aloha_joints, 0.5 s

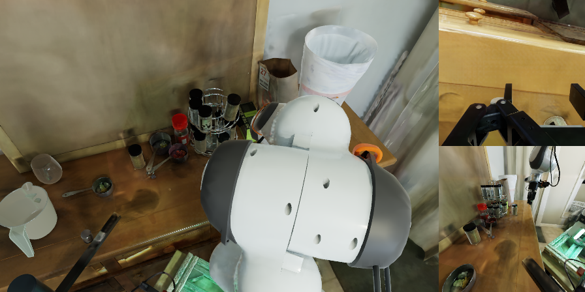R joints -6 -14 16 -156 22 140 -66, 382 92 80, -4 19 -98, -86 50 13, 66. Camera -186 25 898, 56 28 -78, 46 -89 2
[-0.109, -0.249, 0.278, -2.716, 0.383, 2.443, -1.158, 0.75]

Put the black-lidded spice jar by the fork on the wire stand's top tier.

[-0.034, -0.272, 0.374, -2.619, 0.325, 2.385, -1.083, 0.75]
